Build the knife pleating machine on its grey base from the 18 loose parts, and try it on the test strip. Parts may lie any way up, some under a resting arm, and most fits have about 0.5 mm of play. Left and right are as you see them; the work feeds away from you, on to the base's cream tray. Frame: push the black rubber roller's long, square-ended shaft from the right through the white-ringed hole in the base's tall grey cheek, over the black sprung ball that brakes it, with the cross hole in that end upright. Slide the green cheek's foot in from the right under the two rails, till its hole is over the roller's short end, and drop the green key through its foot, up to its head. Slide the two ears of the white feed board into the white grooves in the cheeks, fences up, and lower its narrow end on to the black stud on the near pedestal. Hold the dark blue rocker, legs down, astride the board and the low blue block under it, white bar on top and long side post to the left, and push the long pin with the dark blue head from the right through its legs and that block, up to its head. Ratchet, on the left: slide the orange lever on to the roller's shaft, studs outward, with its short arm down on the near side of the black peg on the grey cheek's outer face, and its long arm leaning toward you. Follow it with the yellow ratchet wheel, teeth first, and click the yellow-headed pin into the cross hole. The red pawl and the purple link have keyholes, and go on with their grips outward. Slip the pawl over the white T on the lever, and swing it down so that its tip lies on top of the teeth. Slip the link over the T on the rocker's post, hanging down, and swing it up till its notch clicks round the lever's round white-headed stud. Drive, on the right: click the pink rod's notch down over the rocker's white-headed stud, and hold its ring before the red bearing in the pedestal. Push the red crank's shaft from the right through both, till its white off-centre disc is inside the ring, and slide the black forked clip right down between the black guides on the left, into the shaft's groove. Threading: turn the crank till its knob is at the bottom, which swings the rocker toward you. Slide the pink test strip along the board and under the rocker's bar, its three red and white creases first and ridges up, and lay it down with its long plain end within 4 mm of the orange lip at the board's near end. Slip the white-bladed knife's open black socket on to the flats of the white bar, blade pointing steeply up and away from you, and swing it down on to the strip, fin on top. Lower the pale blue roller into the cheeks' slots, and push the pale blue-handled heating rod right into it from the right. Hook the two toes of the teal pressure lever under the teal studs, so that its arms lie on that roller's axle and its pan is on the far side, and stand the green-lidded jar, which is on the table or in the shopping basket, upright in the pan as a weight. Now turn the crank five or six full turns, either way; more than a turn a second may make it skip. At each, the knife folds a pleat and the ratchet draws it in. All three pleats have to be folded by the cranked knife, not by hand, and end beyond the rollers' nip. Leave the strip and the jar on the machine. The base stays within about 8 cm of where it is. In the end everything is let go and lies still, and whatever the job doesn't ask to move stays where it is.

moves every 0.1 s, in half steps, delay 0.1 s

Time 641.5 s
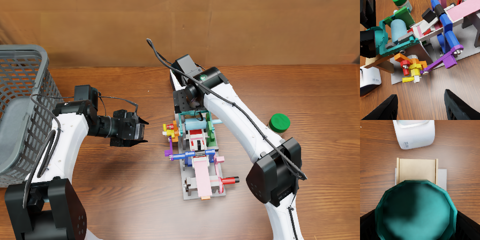C560 R506677368499593538599497510079 L470669339579559516492536407048

R498500502494500504490
R498500500494500502490
R498500500
R498500502494500502490
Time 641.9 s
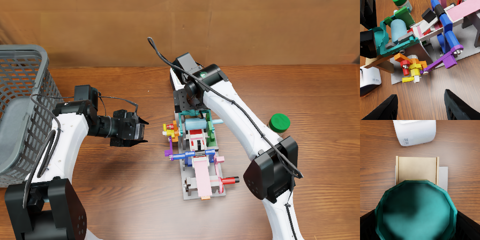C560 R507678368498594535599498510079 L470669339579559516492536407048

R498500500494500502490
R498500502
hold
hold
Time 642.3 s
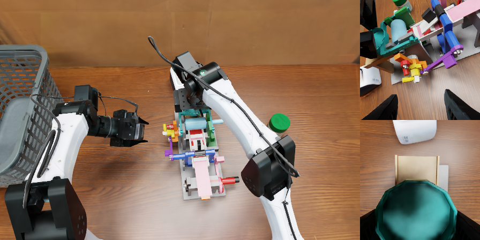C560 R507678368498594533599499510079 L470669339579559516492536407048

hold
hold
hold
hold
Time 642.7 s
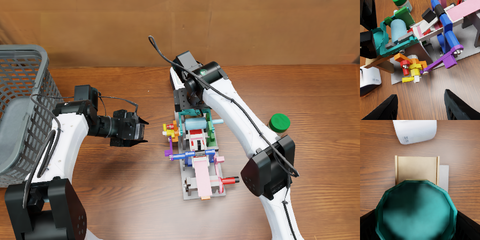C560 R507678369498594533600499510079 L470669339579559516492536407048

hold
hold
R498500498498500500518
R498500498498500500518
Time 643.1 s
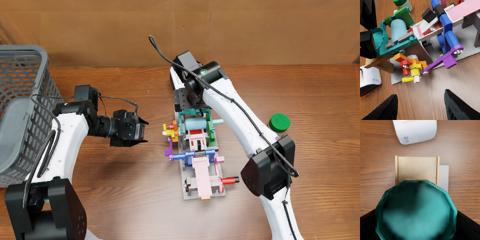C560 R507678368498595532600499510084 L470669339579559516492536407048

R498500500500500500512
hold
R500504498
R500504498
R500504498
R500504498
R500504498
R500504498
R500504498
R500504498
R500504498
R500504498
hold
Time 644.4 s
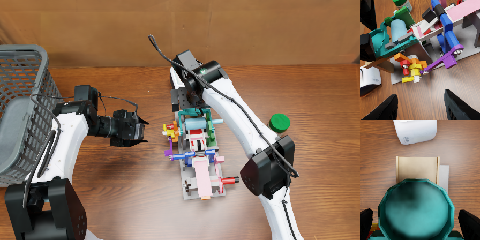C560 R506678368497595532600499510095 L470669339579559516492536407048

hold
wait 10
R502486502
R500472500
R502460494
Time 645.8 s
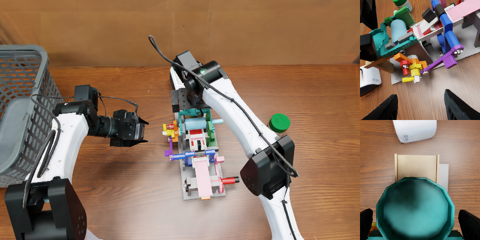C560 R507678367499595530599498510095 L470669339579559516492536407048

R502450492504498504500
R498446496510498507500
R492434506521498511500
R490422509523498513500
